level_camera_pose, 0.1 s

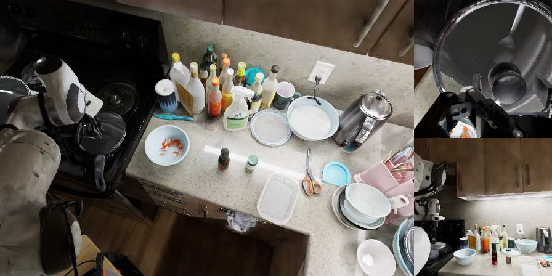R -422 886 489, 0 100 -1, -35 1 94, 65. Camera 1011, 0 89 45, 100 0 0
R395722372500600499465501594065

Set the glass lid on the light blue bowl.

R395722372500600500466500594065
